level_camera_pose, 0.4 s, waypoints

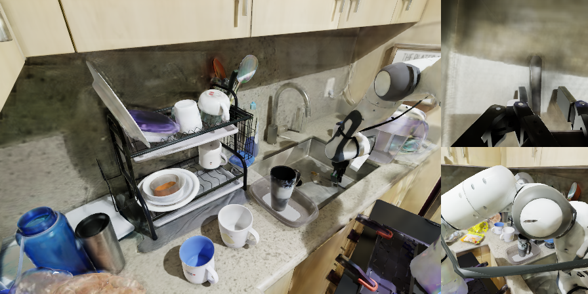R 601 770 906, 15 99 -3, -72 9 -69, 40. Camera 791, -1 52 86, 100 1 0
R650693476515599497428509431040

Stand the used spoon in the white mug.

R650696479515599499428510431040
